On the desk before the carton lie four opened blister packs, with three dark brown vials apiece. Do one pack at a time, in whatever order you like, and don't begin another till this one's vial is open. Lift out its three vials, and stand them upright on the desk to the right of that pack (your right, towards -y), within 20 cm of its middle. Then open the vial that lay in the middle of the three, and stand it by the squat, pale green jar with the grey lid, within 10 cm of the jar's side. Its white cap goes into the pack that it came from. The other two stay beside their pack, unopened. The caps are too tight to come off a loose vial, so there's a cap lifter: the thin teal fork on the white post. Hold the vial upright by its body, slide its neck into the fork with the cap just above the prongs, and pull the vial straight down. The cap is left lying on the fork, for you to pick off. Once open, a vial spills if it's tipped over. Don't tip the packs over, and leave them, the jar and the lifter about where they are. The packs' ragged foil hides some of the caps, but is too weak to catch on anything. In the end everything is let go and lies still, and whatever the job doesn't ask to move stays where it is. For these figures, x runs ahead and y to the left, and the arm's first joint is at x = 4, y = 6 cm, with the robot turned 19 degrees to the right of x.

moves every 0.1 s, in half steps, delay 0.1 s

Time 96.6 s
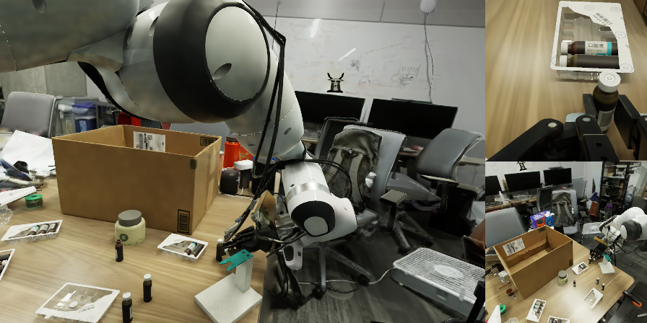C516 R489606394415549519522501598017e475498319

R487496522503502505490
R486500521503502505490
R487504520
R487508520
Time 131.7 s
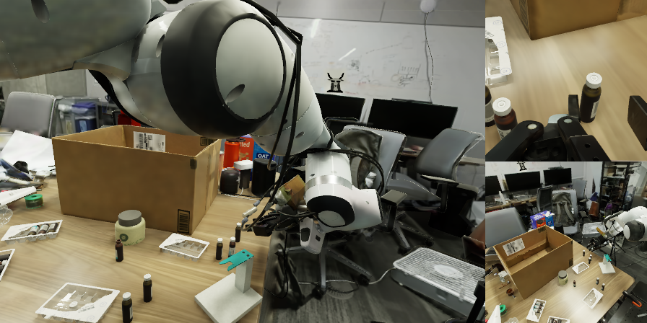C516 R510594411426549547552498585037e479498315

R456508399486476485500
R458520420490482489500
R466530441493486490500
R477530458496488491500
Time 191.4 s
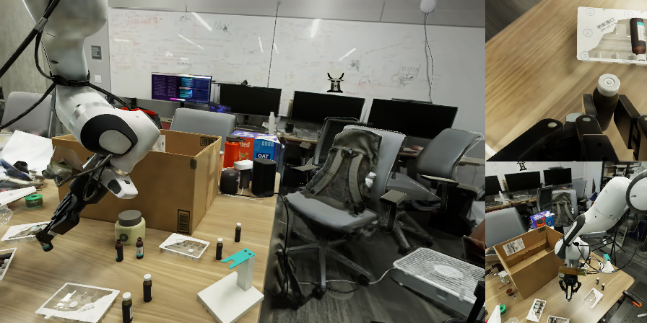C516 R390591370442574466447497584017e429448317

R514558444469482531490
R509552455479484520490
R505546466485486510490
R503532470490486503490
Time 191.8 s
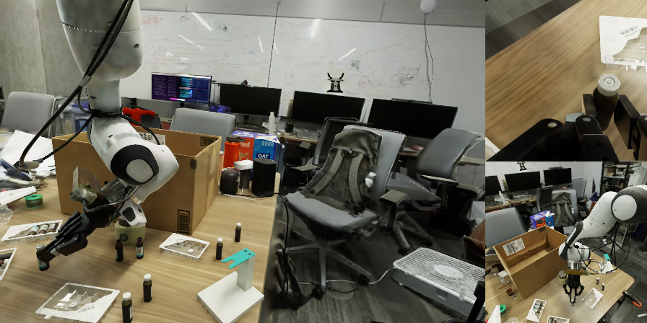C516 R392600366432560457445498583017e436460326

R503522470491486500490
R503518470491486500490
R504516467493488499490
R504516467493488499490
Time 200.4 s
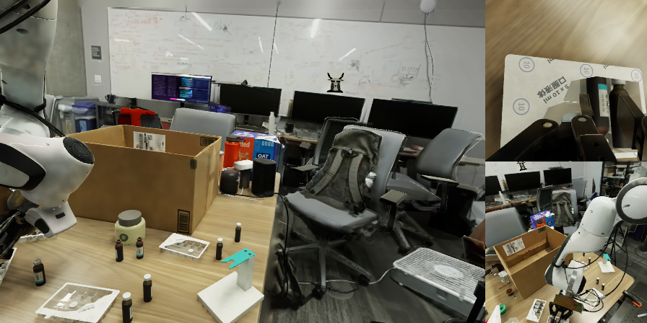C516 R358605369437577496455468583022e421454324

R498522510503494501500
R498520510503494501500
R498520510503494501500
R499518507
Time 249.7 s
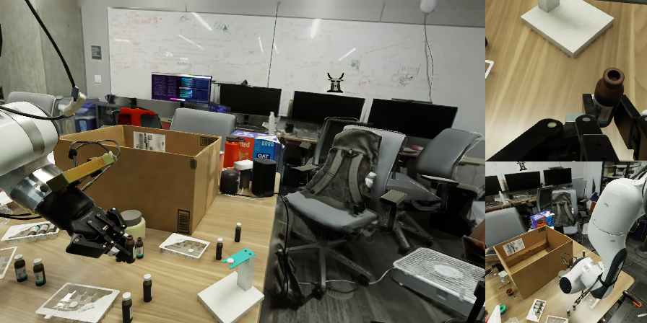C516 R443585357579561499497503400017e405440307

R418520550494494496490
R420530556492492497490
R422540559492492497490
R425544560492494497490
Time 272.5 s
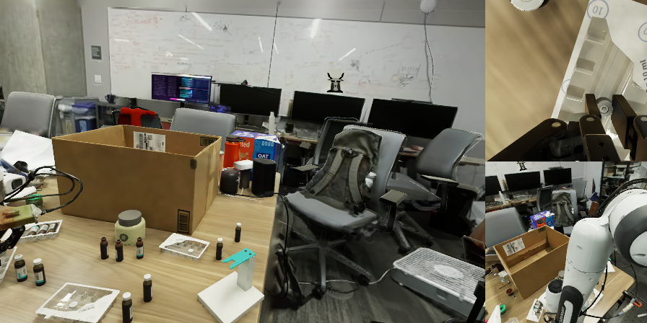C516 R358612370491599510431501428013e390454317

hold
hold
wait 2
R500500500500498500514
R500500500500498500509
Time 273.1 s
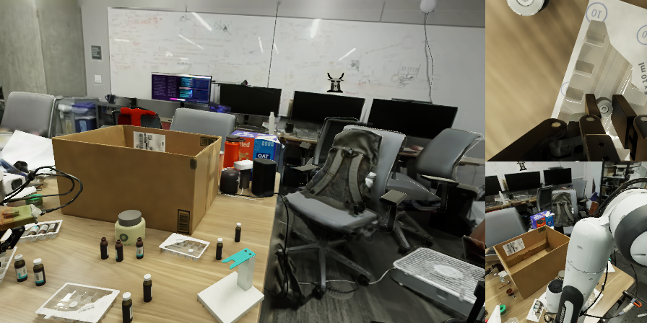C516 R358612370491599510431501428013e390453316

R500498500500500500509
hold
R500478500
R500458500
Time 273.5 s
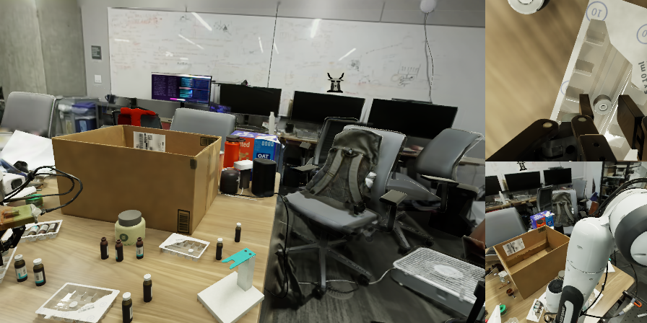C516 R358612370491599510431501428022e390453316

R501444506504502500500
R501438511508506498500
R497448535519512497500
R493462557529518495500
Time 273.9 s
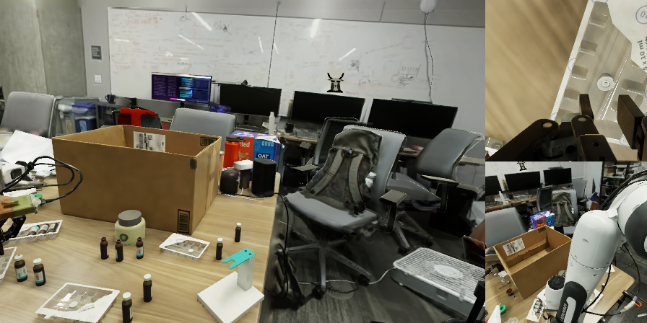C516 R357605373491599514430503429022e391449313

R487478576535522494500
R484492589537522493500
R484502580532518493500
R485512586530518494500
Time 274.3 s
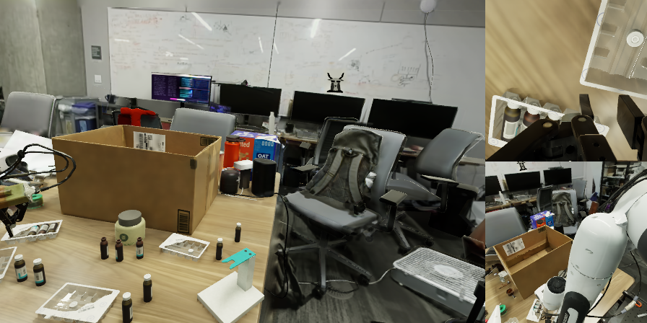C516 R356599382495595529424515437022e384449307

R487518585528516493500
R488518582526516494500
R487518576524514495500
R488516557520510495500
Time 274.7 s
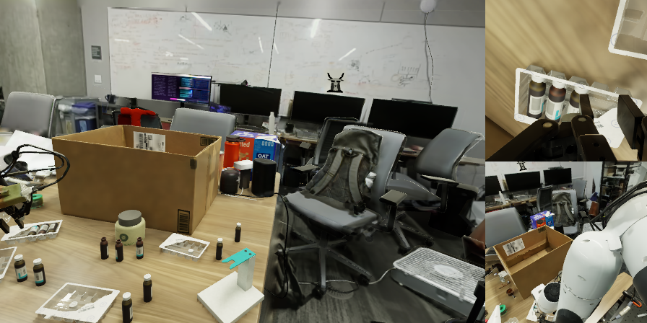C516 R355600391499592540420523445022e374454306

R489516550520508495500
R491514545521508496500
R491512545521508496500
R492514542518508496500
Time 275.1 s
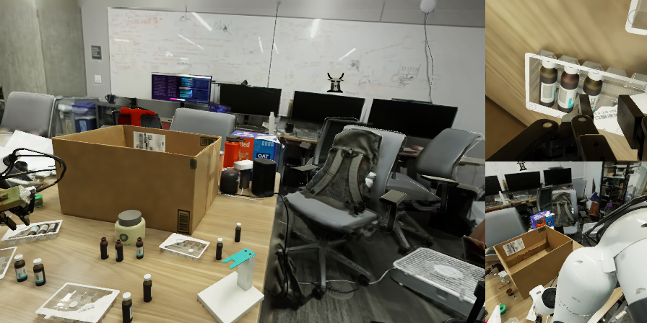C516 R354601396502589546418528450022e368459305

R491512540518508496500
R491512540518508496500
R490510538518508496500
R492510533516506496500
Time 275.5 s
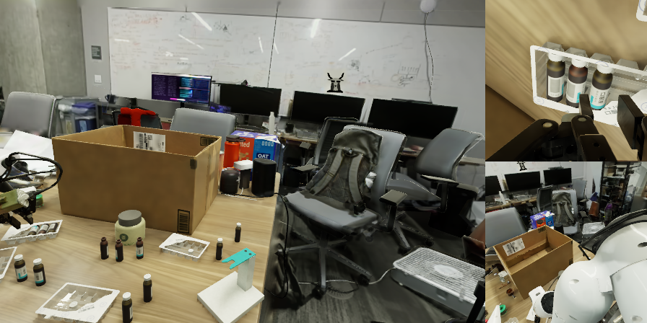C516 R354602399505586551417531455022e364463304

R491508527512504496500
R491506522510502497500
R493502521508502498500
R494500519508500498500
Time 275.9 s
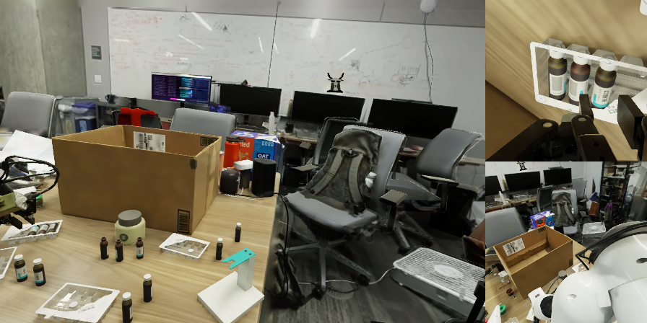C516 R354603400506585553416533457022e361466303

R496500518508500498500
R496504513505500497500
R496504509
R496504506
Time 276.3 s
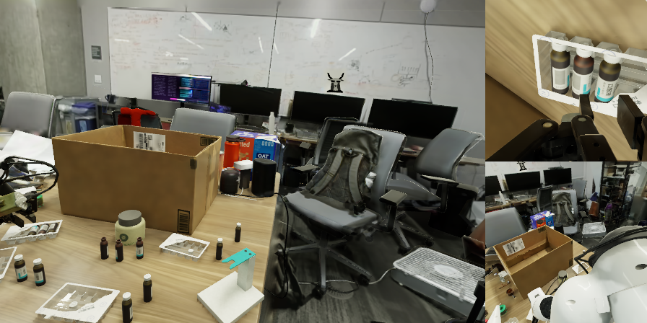C516 R353603402507583555416534459022e360467302

hold
hold
R504498500
R504496498
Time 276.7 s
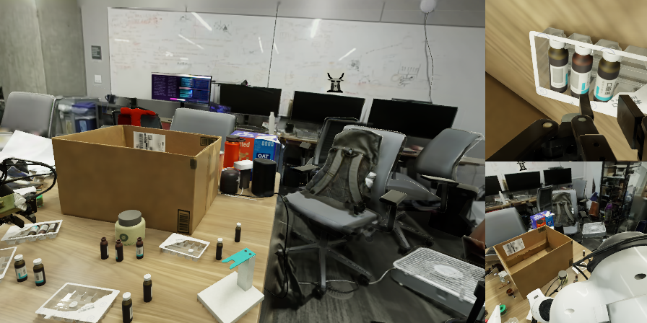C516 R353603403507583556416535459022e358469302

R501498497
R501498497
R501498497
R501498497
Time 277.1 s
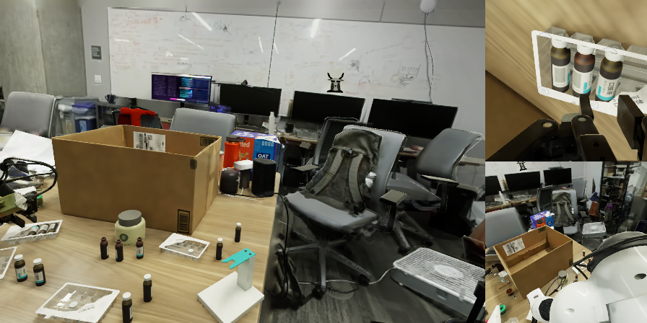C516 R353603403507583556416536459022e358469302

R501498497
R501498497
R501498497
R501498497
R501498497
R500498496
R500500496
R499500494
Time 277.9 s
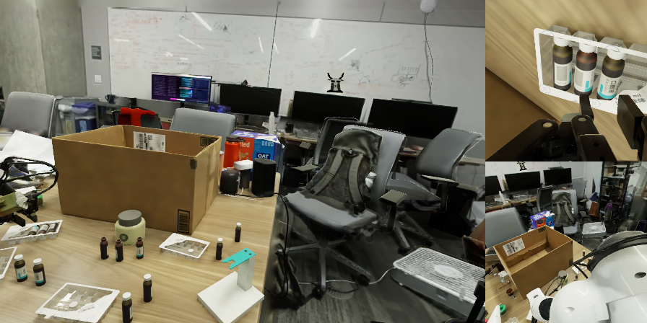C516 R353603403507582556416536459022e359469302

R499502494
R500502496
hold
hold
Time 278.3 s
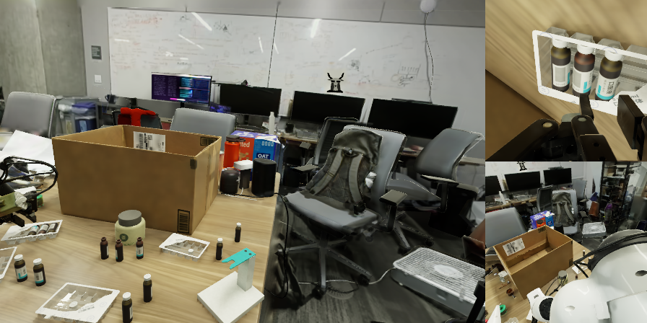C516 R353603402507583556416535458022e359468302

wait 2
R496516502
R495530503
R496534504
R496538511
R496538515
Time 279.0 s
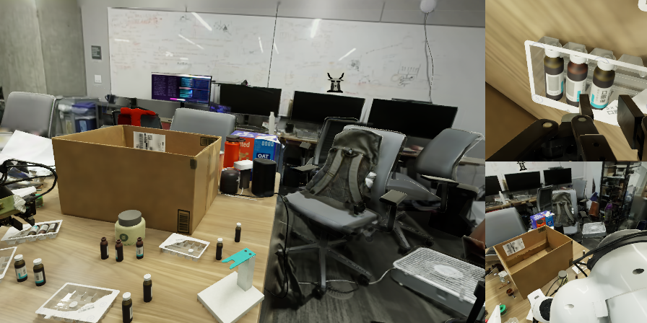C516 R353605401507584554416534458022e359469303

R496532518
R495526521506500499500
R494518519506500499500
R494514519507500501500
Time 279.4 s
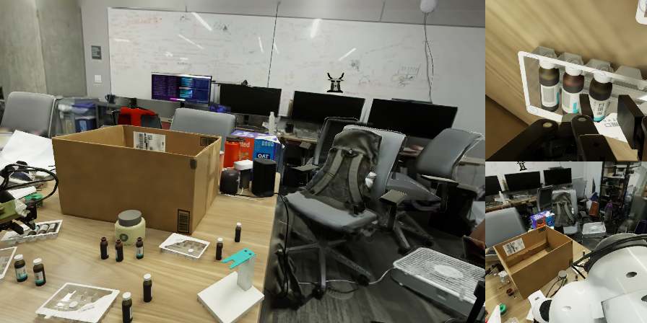C516 R353608401507584553416534458022e359471304

R496512518507500501500
R496512515507500501500
R496512515
R498510510
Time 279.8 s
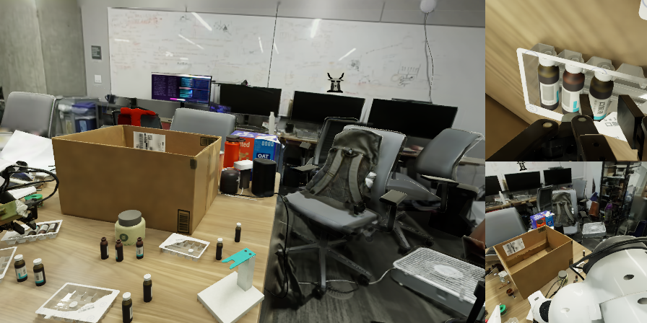C516 R353608402507584554416535458022e358472304

R496508506
R497506504
R496508502
R498508501
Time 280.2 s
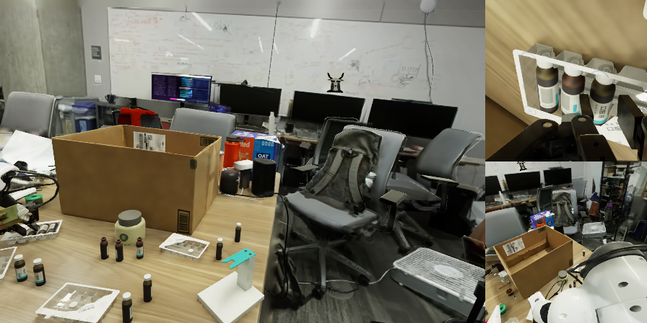C516 R353610403507582556416535459022e357475305

R499510498
R499512498
R499514498
R500508500
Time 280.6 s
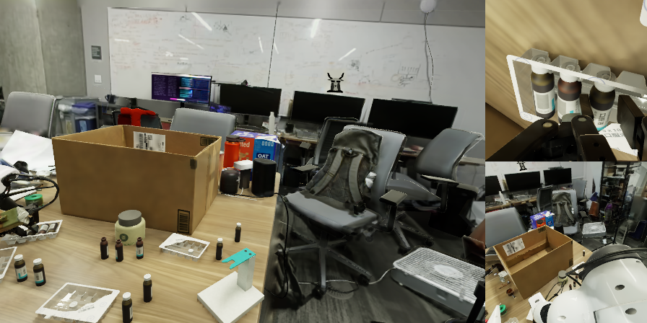C516 R352612404507582556416535459022e357477305

R501508497
R502508495
R502508495
R501508493
R501508493
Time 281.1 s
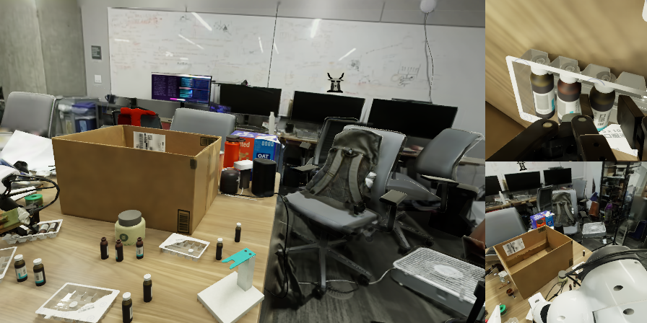C516 R352612404507582557416535459022e357477306

R501508493
R501508493
R501508493497500499478
R503508492497500499478
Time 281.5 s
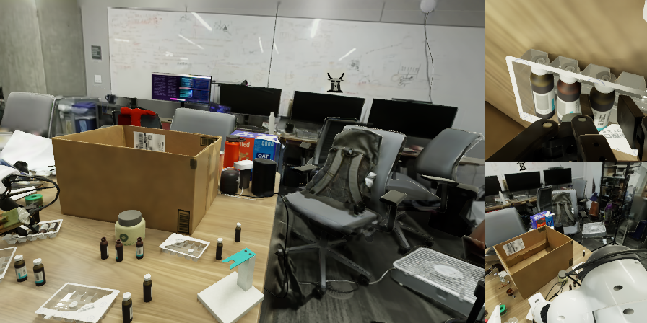C516 R352612404507582557416535459021e357477306

R503508492497500499480
R504506494497500499482
R502486486497500499482
R503466479497500499482
R503450479
R503432479
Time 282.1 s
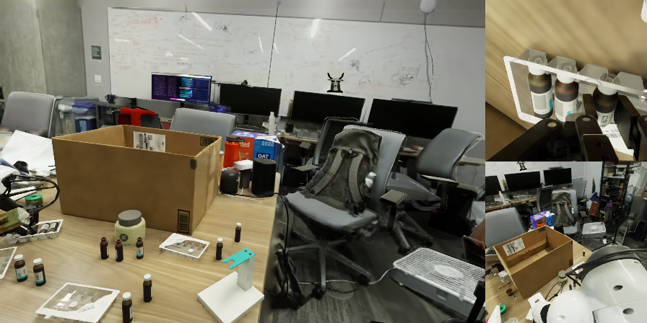C516 R352612404507582557416535459017e357477305

R507422479489498492490
R513418478481494485490
R523422475470490477490
R530428471465486471490
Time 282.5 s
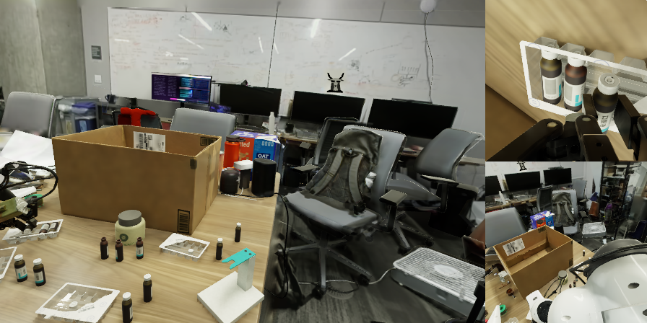C516 R353606403509584553417537457017e357472302

R541436466461486466490
R545444464458484465490
R547452465458484465490
R545456469459484467490
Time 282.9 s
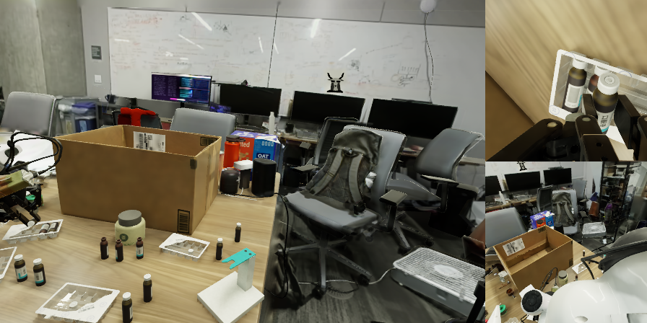C516 R359600400522590537427540445017e357465296

R548460471459484467490
R549460473459482467490
R549464473459482467490
R549466473459482467490
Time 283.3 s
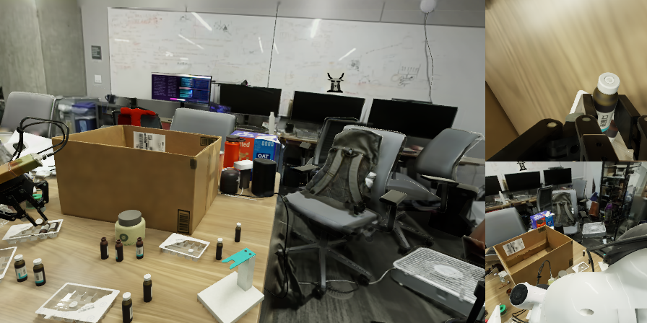C516 R367598396536591521438540432017e358464295

R551472477459484467490
R553478480459484467490
R555486484459484467490
R554490487459484467490
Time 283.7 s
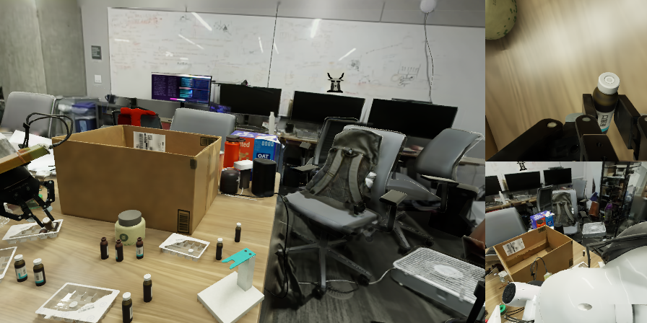C516 R376595392551586505450535421017e358465297

R550496488459484467490
R544498489457484468490
R539502489457484468490
R536504491457484468490
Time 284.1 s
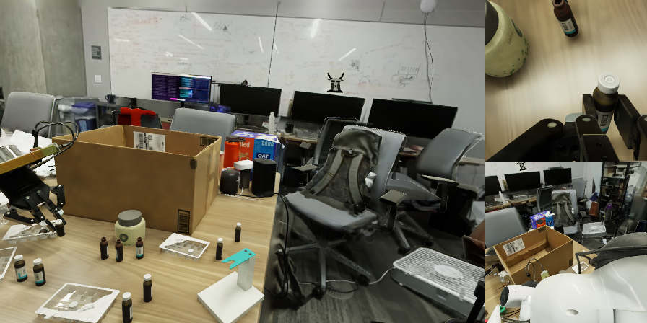C516 R386596389566575493462526411017e357472301

R531506491457484468490
R528508493458486465490
R522512496458486465490
R517514498458486465490
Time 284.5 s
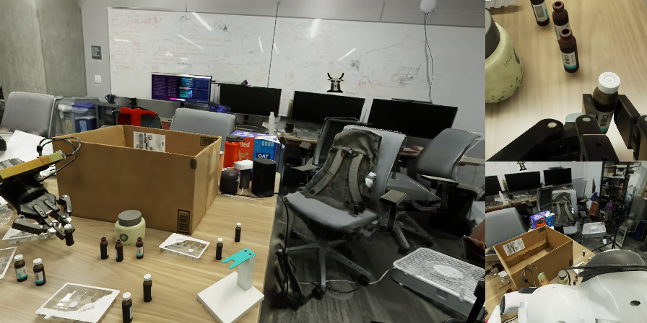C516 R393599386579560484471513405017e356482306

R506520504469488478490
R497522508480494487490
R491510509488496495490
R486500507493500499490
